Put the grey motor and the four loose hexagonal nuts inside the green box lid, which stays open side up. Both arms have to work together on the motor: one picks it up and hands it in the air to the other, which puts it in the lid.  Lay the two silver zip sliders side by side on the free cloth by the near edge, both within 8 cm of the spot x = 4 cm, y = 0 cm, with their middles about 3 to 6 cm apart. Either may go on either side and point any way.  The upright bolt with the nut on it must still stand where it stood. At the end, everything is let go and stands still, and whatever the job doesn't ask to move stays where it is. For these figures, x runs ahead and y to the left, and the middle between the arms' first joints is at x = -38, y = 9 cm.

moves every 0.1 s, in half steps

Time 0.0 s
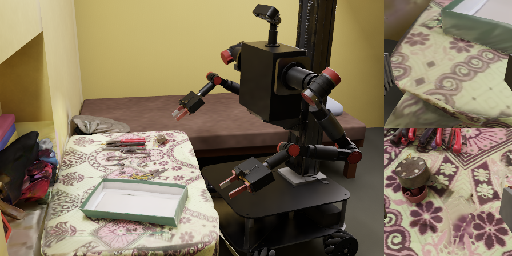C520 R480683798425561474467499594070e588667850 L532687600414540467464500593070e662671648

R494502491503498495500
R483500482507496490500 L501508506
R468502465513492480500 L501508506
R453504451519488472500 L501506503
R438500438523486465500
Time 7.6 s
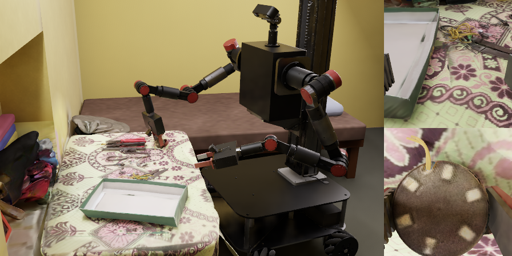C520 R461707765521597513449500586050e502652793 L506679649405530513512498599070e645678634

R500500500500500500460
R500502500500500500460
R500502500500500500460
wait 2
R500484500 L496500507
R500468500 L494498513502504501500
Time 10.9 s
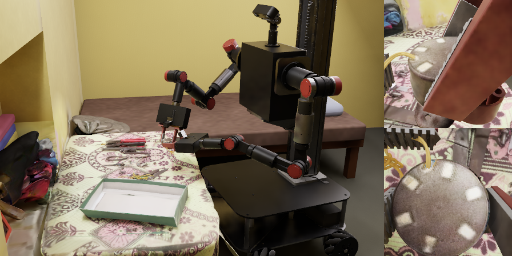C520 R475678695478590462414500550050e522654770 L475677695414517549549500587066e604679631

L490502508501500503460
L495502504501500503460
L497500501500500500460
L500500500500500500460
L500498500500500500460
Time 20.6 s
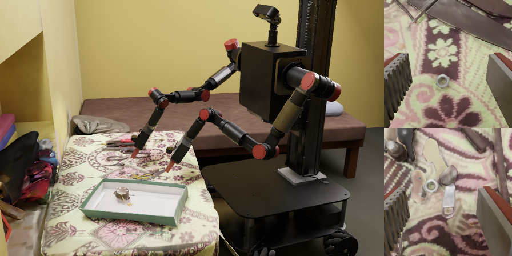C520 R434703718453588509517499598042e515642765 L475702679447584508514500599047e570663636

R498506503 L500522500
L500512500
L500506500e512510518
Le511510517
hold
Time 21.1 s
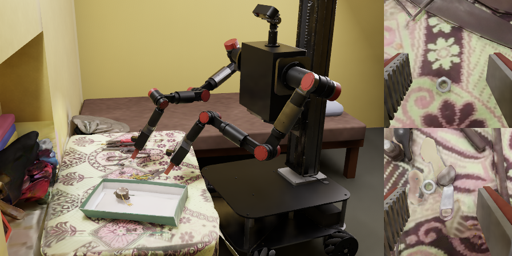C520 R434704718453588509517499598042e515642765 L475704679446584508514500599047e572665638

hold
hold
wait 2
R499508502500502500482 L502508497500500500480
R498518506500504500482 L506516494500500500480
R498522506500504500490 L508520495500500500489
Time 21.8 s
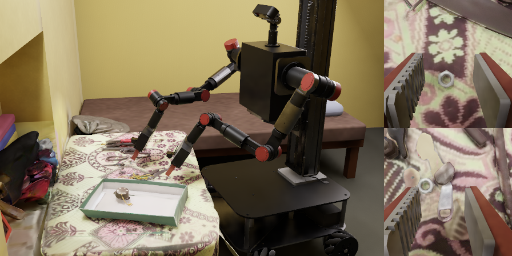C520 R434706719453588510519499598026e515642765 L476707678447584508514500599030e573666638

R498524503 L505522496e520516513
R498520503499502502500 L502522497e519514519
R499518502 L503520499
R500514500 L502512501
R499508502 L500508500
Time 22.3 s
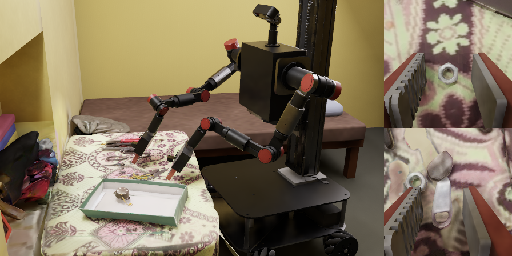C520 R434711719453588510521500598024e515643765 L476711678447584508514500599029e576668640

R499504502500500500476 L500504500502500501472
R500500500500500500476 L500502500500500500472
R500500500500500500486 L501502498500500500482e504504512
R500500500500500500489 L502500501501500498490e506504513
R500500500501500498490 L501502503501500498490
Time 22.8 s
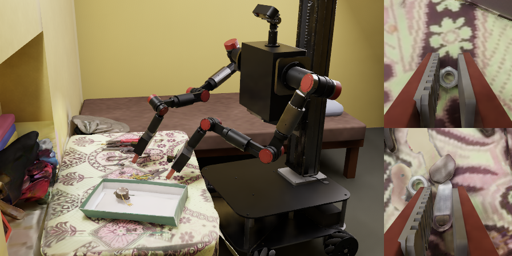C520 R433711719453588510520500598012e515643766 L476711677446584508514500599011e577668641

R500500500501500498490 L502502501500500500490
hold
hold
hold
hold
R500488500 L500486500
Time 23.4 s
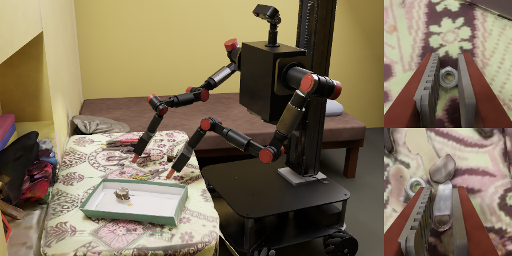C520 R433711719453588510520500598012e514642765 L476711677446584508514500599011e577668641

R500474500 L500472500
R506448502500496500490 L499442497
R513428502500492500490 L498416496
R549450501500476500490 L493420467499498494490
R580470502499460502490 L489426436499498490490
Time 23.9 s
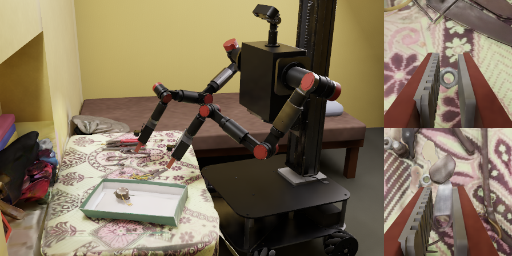C520 R440697720451587504506499600012e521650768 L476695673449586507513499599011e571663640

R599490502498450499490 L482454407500498486490
R608504503498446499490 L479484386498496482490e464462464
R611508505498446499490 L480496380498494482490e467460462
R608508506501444498490 L481498383498496482490
R604510506500446500490 L483506394499498483490
